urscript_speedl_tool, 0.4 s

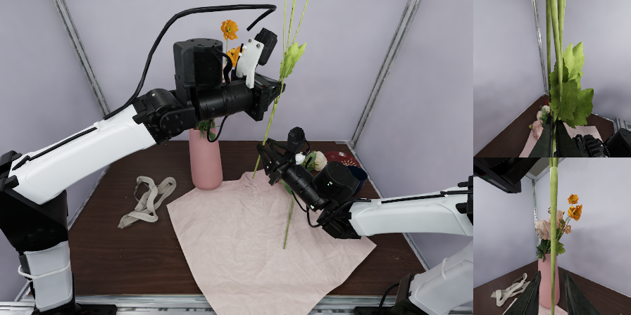R 77 342 457, -62 -31 72, 76 0 65, 33. L 89 186 451, 84 4 54, 53 7 -84, 3. Camera 667, 0 64 77, 100 -1 0

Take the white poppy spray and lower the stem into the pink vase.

speedl(in_tool([-0.001, 0.000, -0.017, -0.01, -0.04, 0.02]), a=5) # right
rq_move(164) # right
speedl(in_tool([-0.001, -0.002, 0.000, 0.00, -0.01, 0.01]), a=5) # left
rq_move(255) # left
